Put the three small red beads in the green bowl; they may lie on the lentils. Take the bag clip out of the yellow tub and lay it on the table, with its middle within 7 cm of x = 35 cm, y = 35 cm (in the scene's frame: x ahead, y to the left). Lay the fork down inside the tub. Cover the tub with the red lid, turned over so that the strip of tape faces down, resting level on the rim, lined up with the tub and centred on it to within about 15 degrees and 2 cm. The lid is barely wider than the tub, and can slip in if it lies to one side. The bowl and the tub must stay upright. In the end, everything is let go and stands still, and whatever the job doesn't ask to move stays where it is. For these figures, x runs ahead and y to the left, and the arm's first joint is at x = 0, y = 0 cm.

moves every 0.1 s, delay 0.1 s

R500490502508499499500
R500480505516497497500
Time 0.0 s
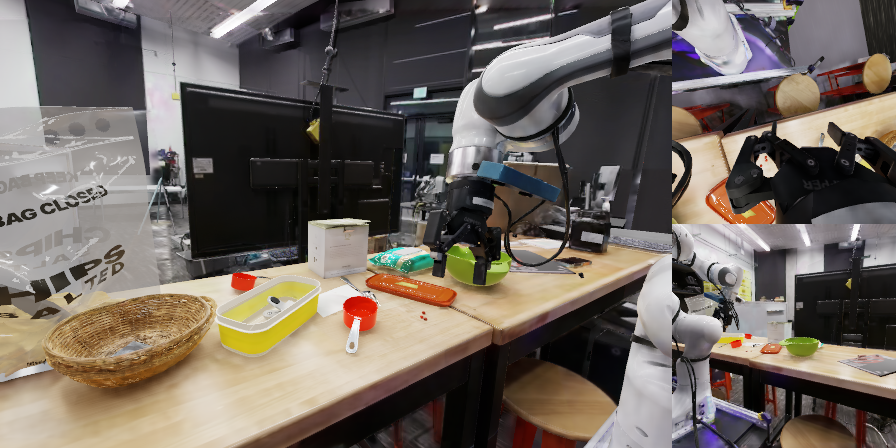C510 R553549372485595472410475464088e646471302

R500470507523496496500
R499462509527497496500
R500459511528497497500
R501458514528497497500
R500455525525497500500
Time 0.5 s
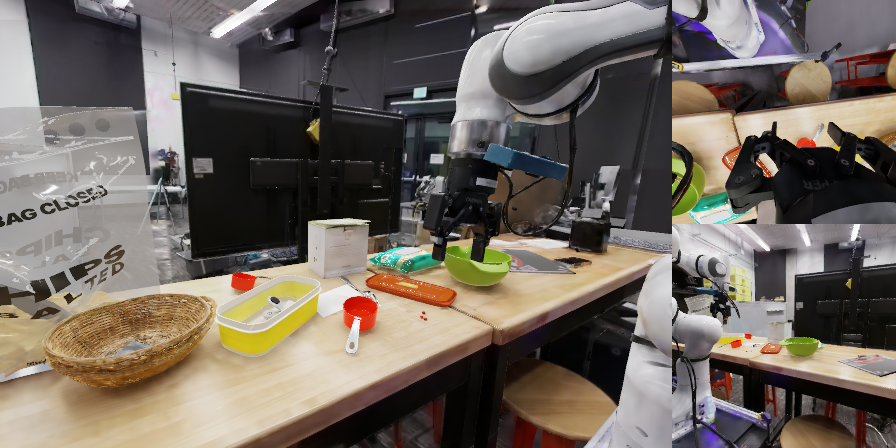C510 R552539374491599496412490454088e648476296

R499453535523496502500
R498449548519496505500
R498447556517494506500
R499444563515493507500
R499444566514492507500
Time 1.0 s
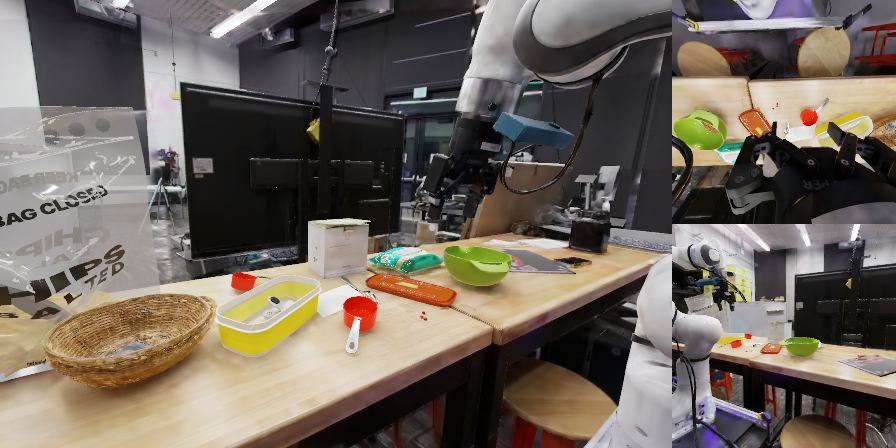C510 R551521387485597522415499448088e650480293

R498460549509494504500
R498476532505496501500
R498488518503497499500
R498493512502498498500
R500494510502499498500
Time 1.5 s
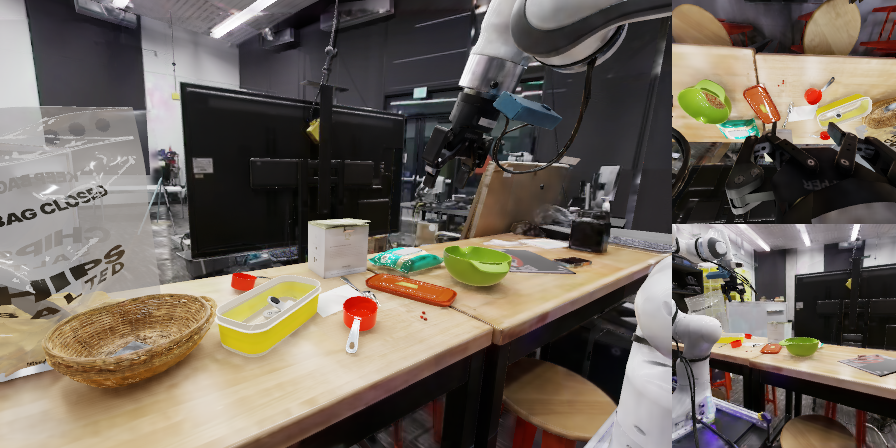C510 R551511399479593529417498444088e648477295

R501494509
R501495508
R500497505
R500498503
hold
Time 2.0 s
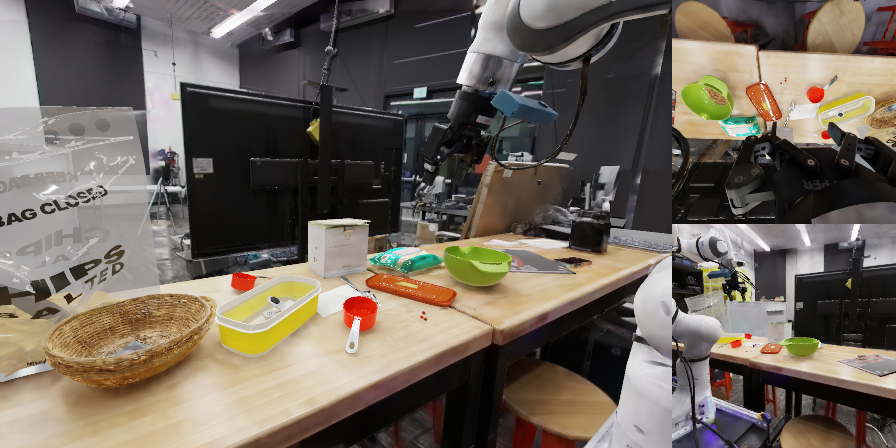C510 R551509401480593530418500443088e647476296

hold
hold
hold
R501515502498502500485
R501530506496505499485
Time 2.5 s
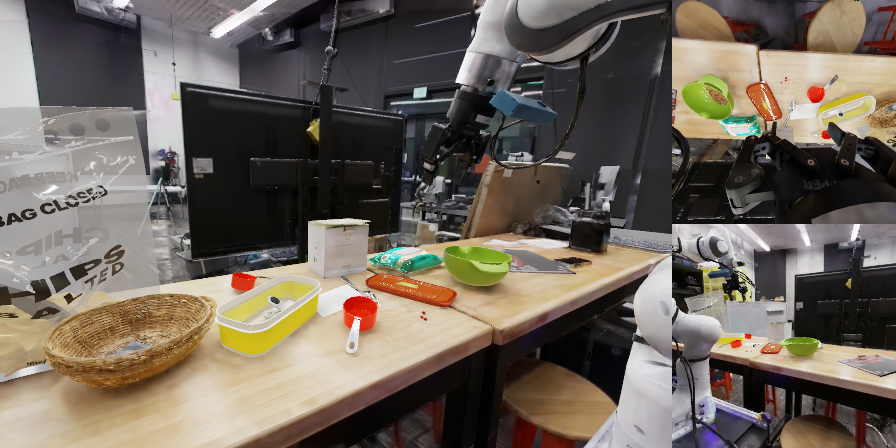C510 R551509402480593530418500443087e646475296

R502543510493508498488
R501551511492510498484
R500554511491511499486
R499554510491511499486
R498553508491512500477
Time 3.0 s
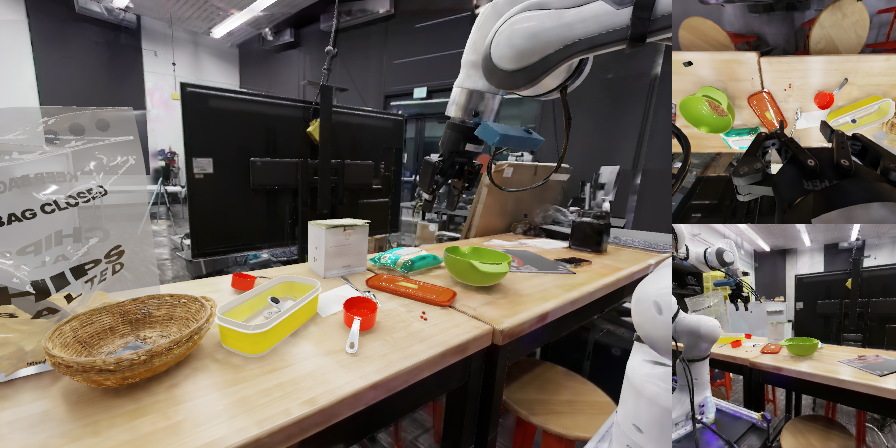C510 R553523406486596524414500449063e642472299

R498552507491512500485
R497551507491512500487
R497551506491512500482
R497552506491512499485
R497552506491513499485
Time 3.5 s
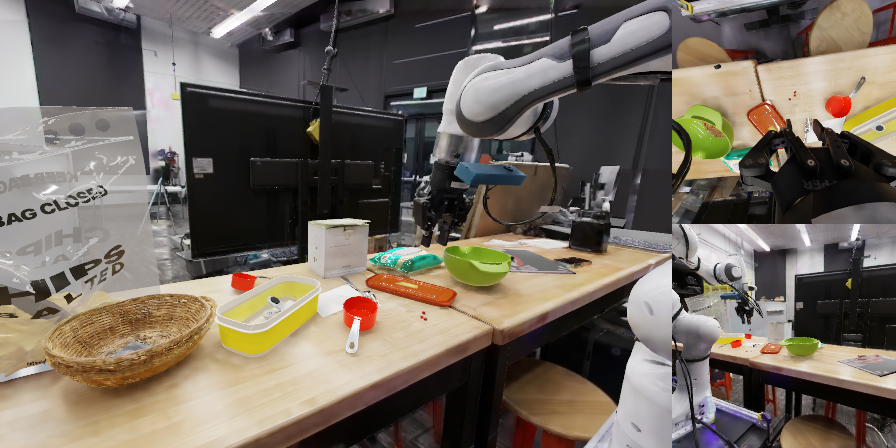C510 R554542411491598516409499459039e635466305

R497552506492513499491
R497552506492513498500
R497549506492512498500
R496538503494510499500
R496532502494510500500
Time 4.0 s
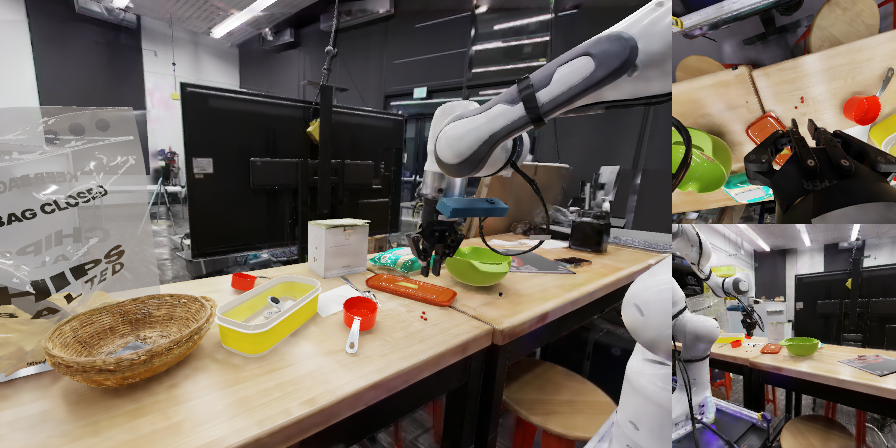C510 R555559416497600509405500469025e626461315

R496527500495509500500
R496524499496509500500
R495521499497508500500
R495518498497507500500
R495515498497507500500
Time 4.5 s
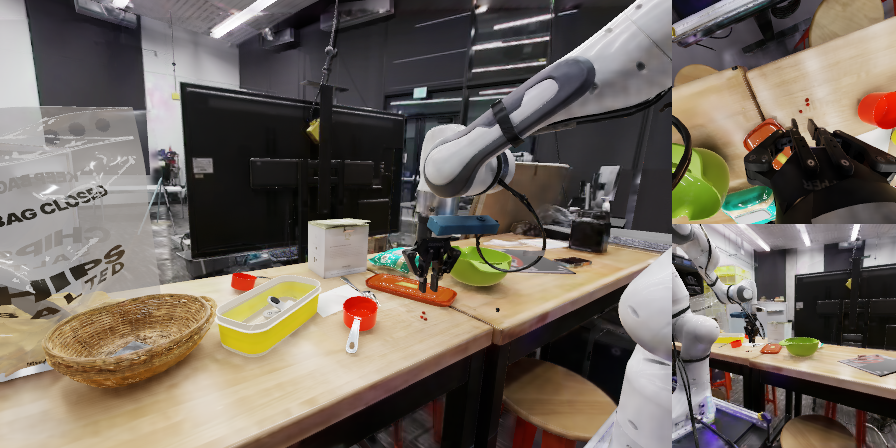C510 R556569418500600504403501475025e621458323

R496512498497506500500
R495511498498506500500
R495510499498506500500
R495510498498506500500
R496507498498505501500
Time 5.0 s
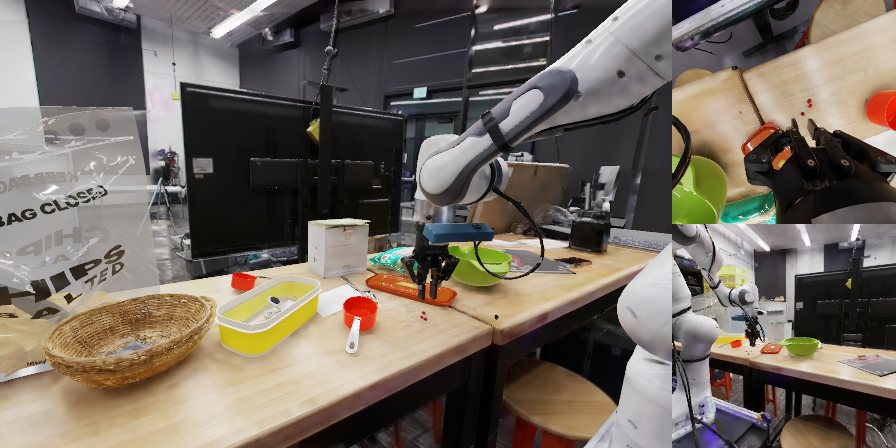C510 R556573419501600502402501478025e618457327

R496505497499505501500
R496502497499505501500
R495501496499504501500
R495500496500504501500
R496500496499504501500
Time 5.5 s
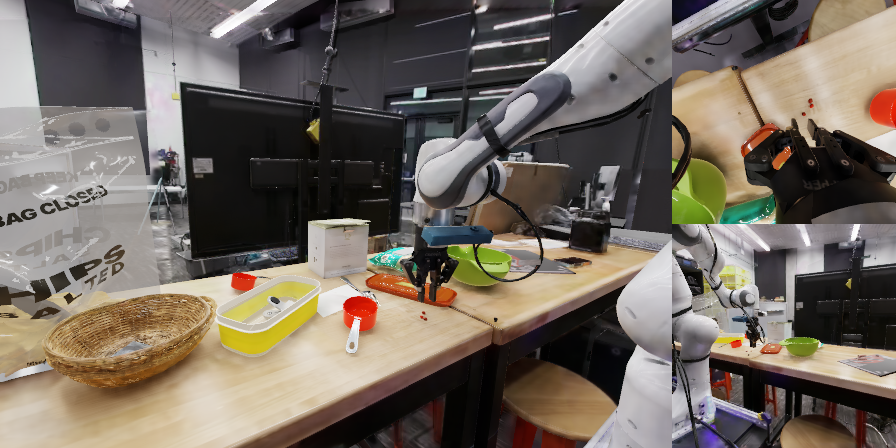C510 R556575419501600501402501479025e617457329

R496501496499503501500
R497501497
R499500498
R499500498
hold
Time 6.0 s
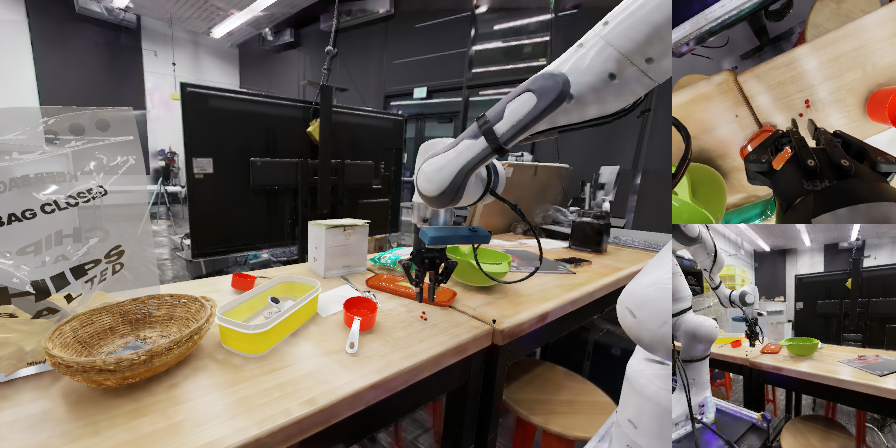C510 R555575418500600500402500482025e617457329

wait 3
R500506498500500500494
R499511497500500500494
R498515496
R498515496
R499515497
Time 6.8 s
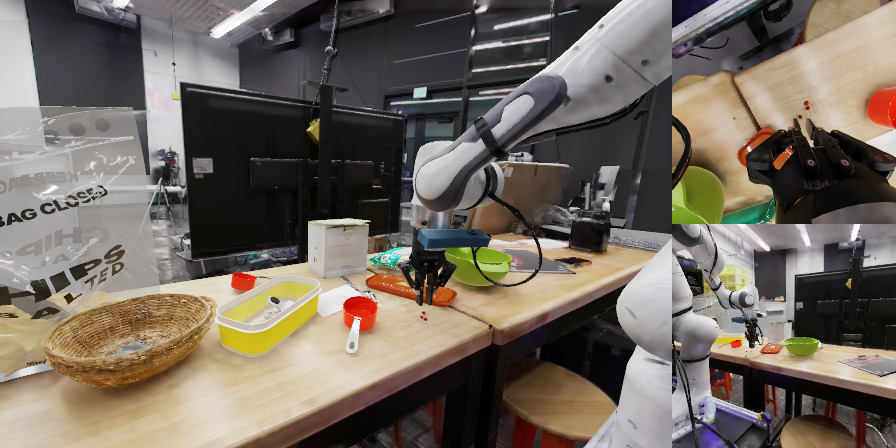C510 R554577418500600500402500482019e616457330

R500513498
R501512498
R501511498
R501509498
R500507498
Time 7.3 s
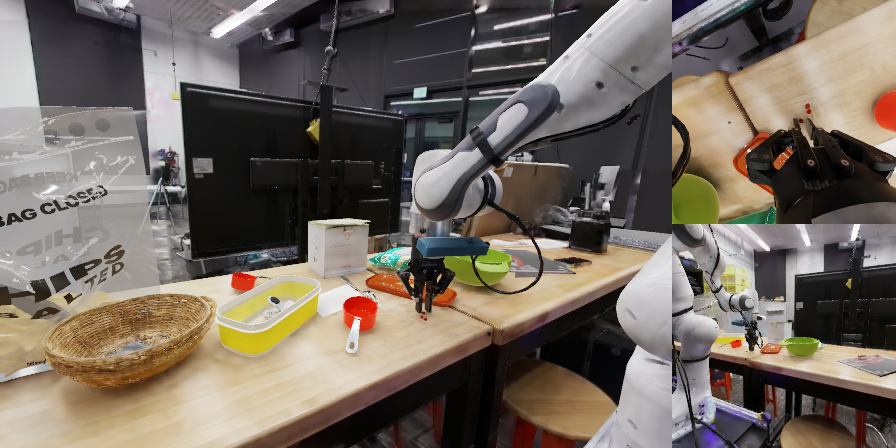C510 R554581418501600500402501482019e615457332

R500506499
R500505499
R501504498
R501503498
R501503498
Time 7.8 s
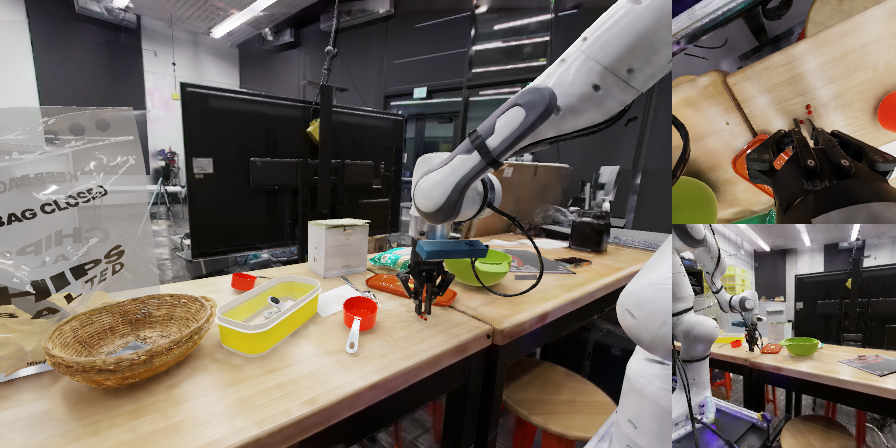C510 R554582418501600500402500482019e614457333

R501503498
R501503498
R501503498
R501503497
R501503497
R501503497
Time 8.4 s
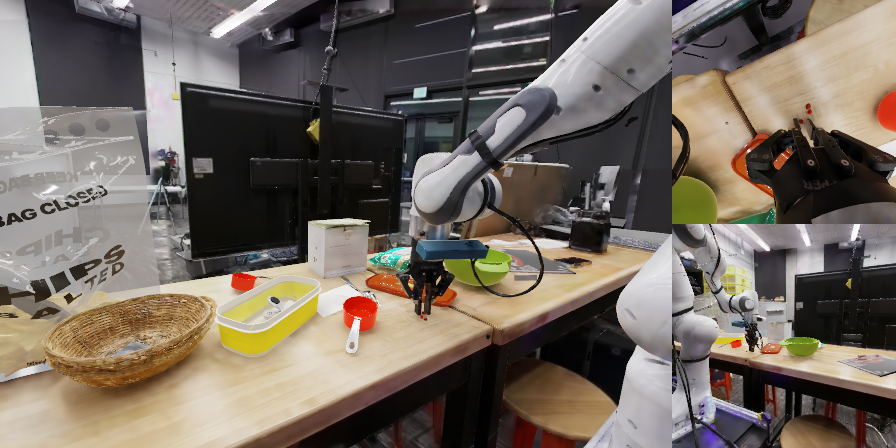C510 R554582418500600500402500482019e614457333

R501503497
R501503497
R501503497
R501503497
R501503497
R501503497
R501503497
R501503497
R501503497
R501503497
R501503497
R501503497
R501503497500500500481
R501503497500500500481
R502503497500500500483
R503500497500500499493
R503500497500500499493
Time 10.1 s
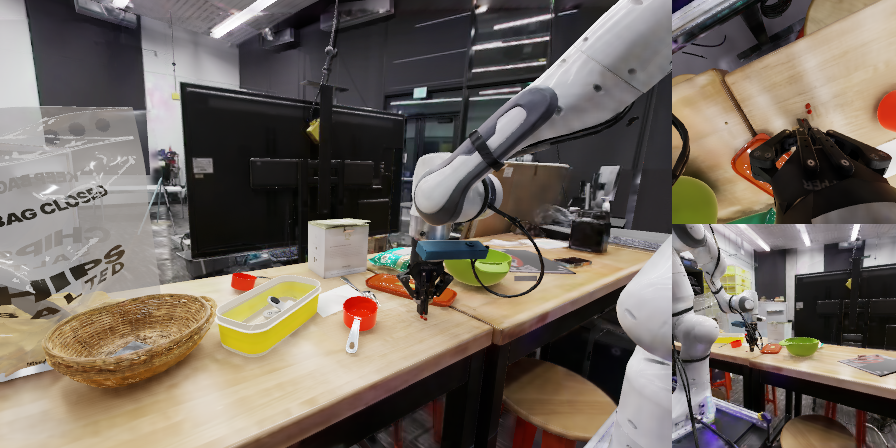C510 R554582418500600501401500483007e615457332

R503500497500500499493
R503500497
R503500497
R503500497
R503500497
R503500497
R503500497
R503500497
R503500497
R503500497
R503500497
R503500497
R503500497
R505483500
R508466503500499499493
R519453516500497499493
R530443528500496499493
R537446537500494499493
R541454539499493499493
R540462537499493498493
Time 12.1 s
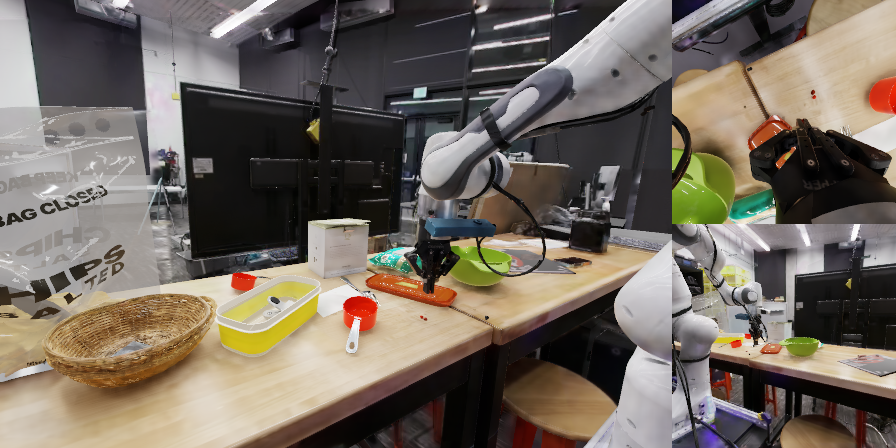C510 R559570425498600502402499482007e618457328

R531472528498494497493
R530474528498494497493
R531473530498493497493
R535472535498493497493
R530476530498494496493
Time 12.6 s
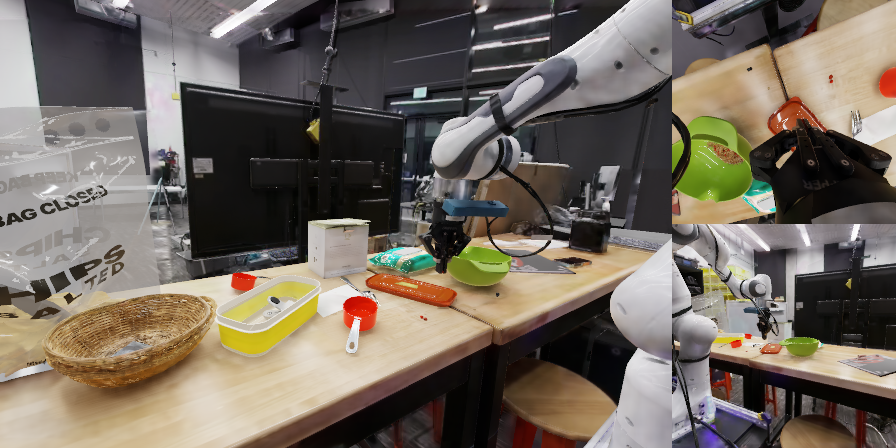C510 R569561434497600503403498478007e619457328

R532480532498493496493
R534482534498493496493
R538482539497492496493
R532485532497494497493
R533488534497494497493
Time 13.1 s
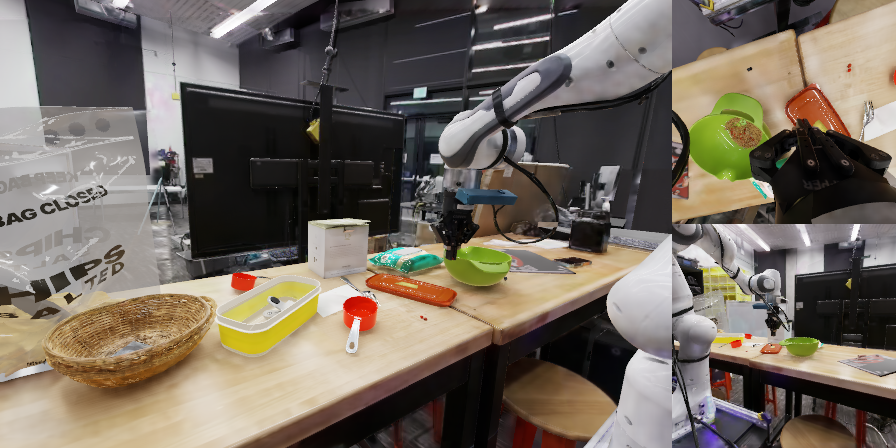C510 R578556445497600503404498473007e619457332

R535491535497493496493
R540492539497493496493
R535492533497494496493
R536493534497493496493
R537493536497493496493
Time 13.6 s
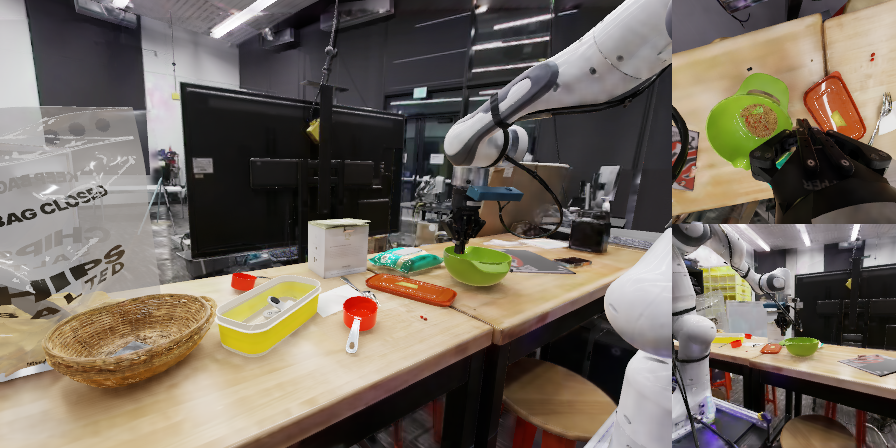C510 R588555456497600503405498469007e617457340

R540493539498492496493
R535493532497494497493
R534502531497494497493
R533510531497494497493
R531513529497494497493
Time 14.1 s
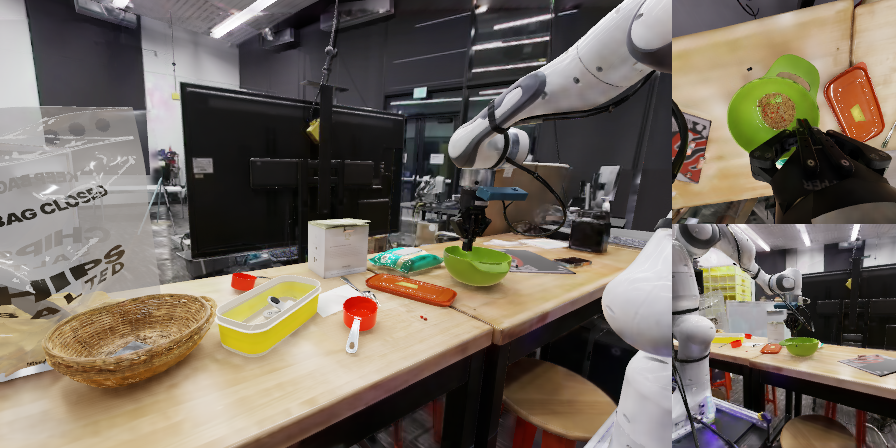C510 R597557466498600503407499464007e616457349

R526521527498495498493
R520524524499495498493
R515524520500496499493
R513521517500496500493
R511513513500497500493
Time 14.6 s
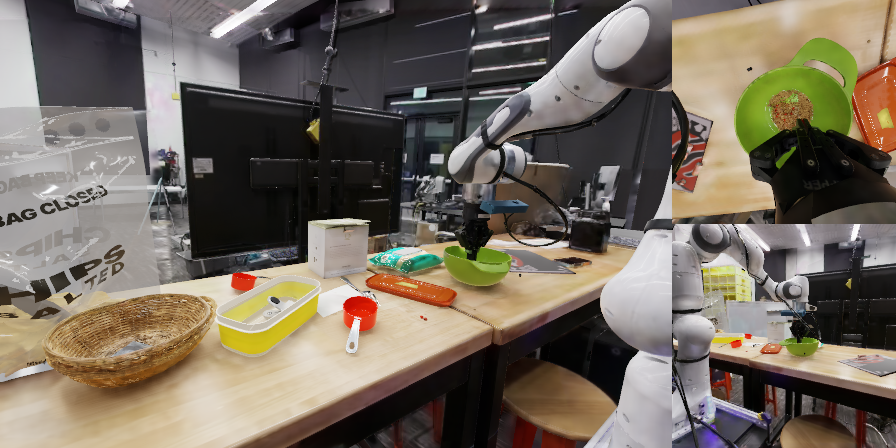C510 R603567472500600501408500461007e614459358

R510509510
R509506509
R509505508
R509505507
R509506506
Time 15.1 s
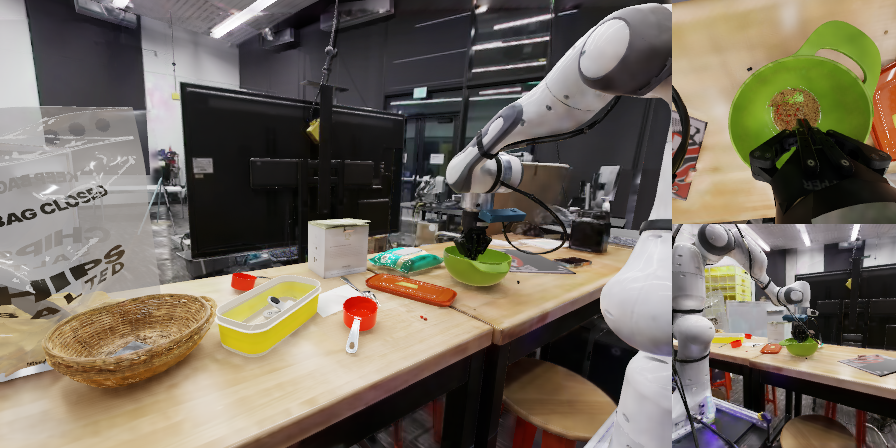C510 R604572473501600500408501461007e613460362

R509506506
R509506505
R509503505
R509500505
R508497505
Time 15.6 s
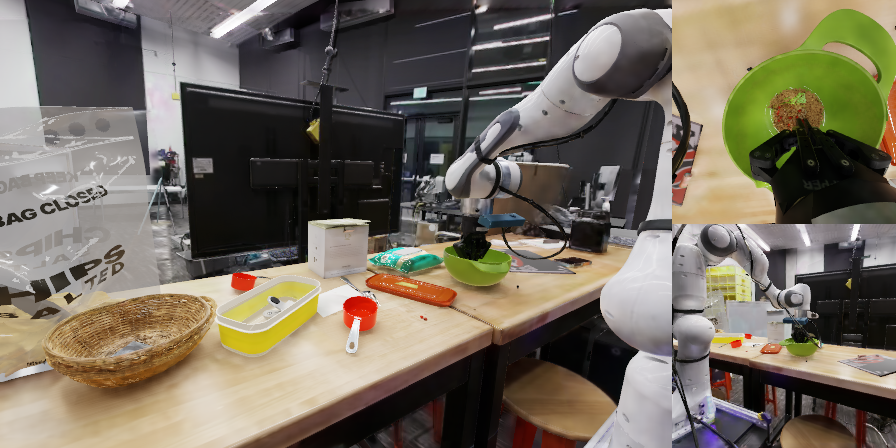C510 R604576474501600500408501461007e612461363

R508496505
R507496504
R504496504500498500514
R501496503500499500513
R499497502500500500513
